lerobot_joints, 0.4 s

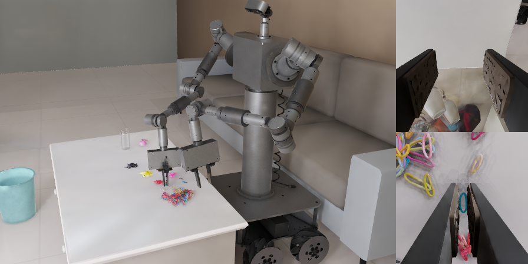R joints 152 -119 -87 -30 11 75 -49, 459 43 26, 1 15 -99, 99 -12 -1, 6. L joints 50 67 -42 -99 -61 95 21, 378 339 159, -13 11 -99, -99 -7 13, 40. Camera 895 1678 897, -32 -88 -34, -94 34 0
{"right_j1.pos": 152.0, "right_j2.pos": -119.3, "right_j3.pos": -87.3, "right_j4.pos": -30.1, "right_j5.pos": 10.5, "right_j6.pos": 75.1, "right_j7.pos": -49.0, "right_grip.pos": 8, "left_j1.pos": 49.8, "left_j2.pos": 67.1, "left_j3.pos": -41.8, "left_j4.pos": -99.2, "left_j5.pos": -60.7, "left_j6.pos": 95.5, "left_j7.pos": 21.0, "left_grip.pos": 51}

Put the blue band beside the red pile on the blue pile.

{"right_j1.pos": 150.9, "right_j2.pos": -119.3, "right_j3.pos": -87.6, "right_j4.pos": -35.1, "right_j5.pos": 10.1, "right_j6.pos": 79.0, "right_j7.pos": -48.1, "right_grip.pos": 1, "left_j1.pos": 49.8, "left_j2.pos": 67.1, "left_j3.pos": -41.8, "left_j4.pos": -99.2, "left_j5.pos": -60.7, "left_j6.pos": 95.5, "left_j7.pos": 21.0, "left_grip.pos": 51}
